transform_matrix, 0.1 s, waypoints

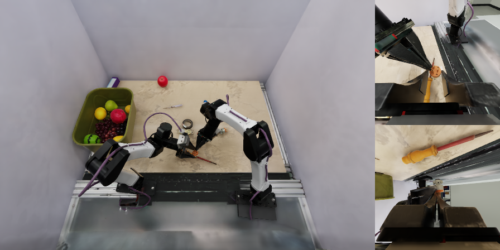R 194 5 140, -51 34 -79, -57 -82 1, 3. L 172 21 123, -12 -97 -20, -99 12 5, 32. Camera -163 31 953, 51 4 -86, 9 -100 1
right matrix: 0.644 -0.573 -0.507 0.194 -0.461 -0.820 0.341 0.005 -0.610 0.014 -0.792 0.140; gripper: 0.003
left matrix: 0.022 -0.992 -0.125 0.172 -0.201 0.118 -0.972 0.021 0.979 0.047 -0.197 0.123; gripper: 0.032

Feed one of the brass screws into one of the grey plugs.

right matrix: 0.650 -0.572 -0.500 0.195 -0.457 -0.820 0.345 0.005 -0.608 0.004 -0.794 0.140; gripper: 0.000
left matrix: 0.017 -0.992 -0.123 0.174 -0.198 0.117 -0.973 0.021 0.980 0.041 -0.194 0.124; gripper: 0.000
